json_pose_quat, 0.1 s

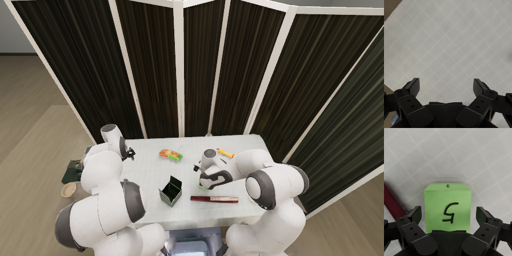R 432 -80 69, 1 -1 -100, 86 -50 1, 85. L 436 438 242, 0 0 -100, 77 -64 0, 85. Camera -107 33 1150, 70 0 -72, 2 -100 3
{"right": {"position": [0.432, -0.080, 0.069], "rotation": [0.007, 0.867, 0.498, 0.000], "gripper": 0.085}, "left": {"position": [0.436, 0.438, 0.242], "rotation": [0.000, 0.906, 0.424, -0.001], "gripper": 0.085}}

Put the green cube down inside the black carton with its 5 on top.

{"right": {"position": [0.432, -0.078, 0.067], "rotation": [0.003, 0.867, 0.498, 0.000]}, "left": {"position": [0.436, 0.438, 0.241]}}
